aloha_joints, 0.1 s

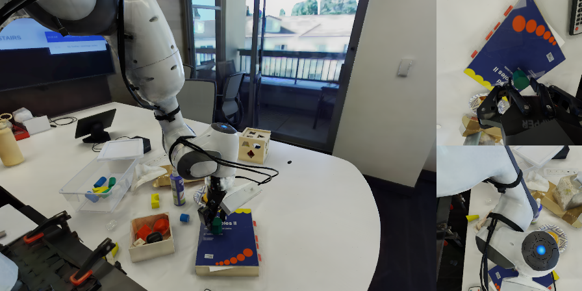R joints -32 45 4 -118 4 161 -108, 489 -245 78, 0 9 -100, -96 28 2, 55. Camera 9 -546 638, 77 46 -44, 51 -86 -2
[-0.563, 0.790, 0.068, -2.062, 0.076, 2.811, -1.894, 0.62]

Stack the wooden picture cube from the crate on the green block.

[-0.563, 0.782, 0.068, -2.070, 0.076, 2.813, -1.894, 0.62]
